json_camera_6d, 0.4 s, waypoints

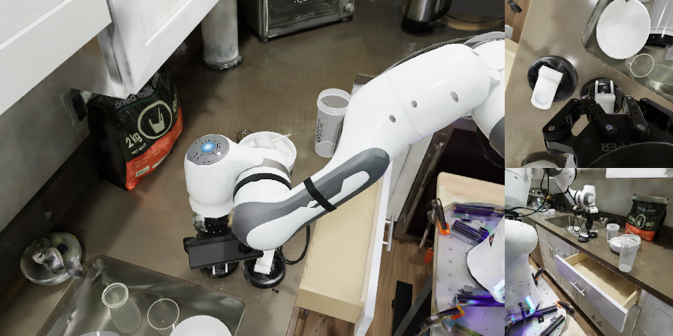R -73 205 898, -1 69 73, -98 14 -14, 44. Camera 836, 0 -69 -72
{"arm": {"position": [-0.073, 0.205, 0.898], "rotation": [0.202, 0.712, -0.672, -0.979, 0.142, -0.144], "gripper": 0.044}}

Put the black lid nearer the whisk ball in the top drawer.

{"arm": {"position": [-0.043, 0.150, 0.854], "rotation": [0.201, 0.707, -0.678, -0.980, 0.147, -0.137], "gripper": 0.004}}
